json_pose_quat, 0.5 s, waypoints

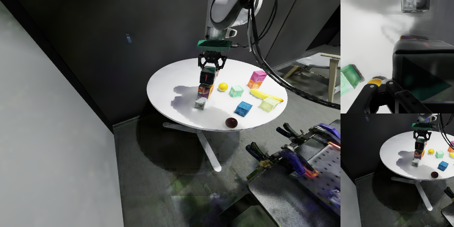R 670 73 157, -1 1 -100, 80 60 0, 69. Camera 222 510 455, 65 -25 -71, -43 -90 -8
{"arm": {"position": [0.670, 0.073, 0.157], "rotation": [0.008, -0.450, -0.893, -0.002], "gripper": 0.069}}

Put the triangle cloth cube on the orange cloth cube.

{"arm": {"position": [0.676, 0.075, 0.153], "rotation": [0.004, -0.458, -0.889, 0.002], "gripper": 0.028}}
